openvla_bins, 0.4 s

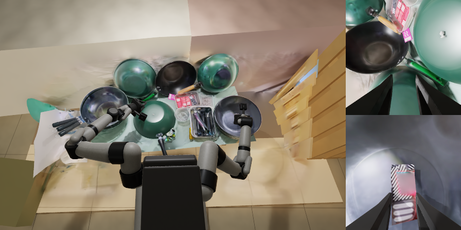R 458 27 1370, 2 -7 100, 100 6 -2, 32. L -187 -66 1260, 59 -23 78, -42 73 54, 32. Camera 1313, 1 -46 -89

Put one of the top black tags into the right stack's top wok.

130 132 133 128 128 128 76 128 128 128 128 128 128 90
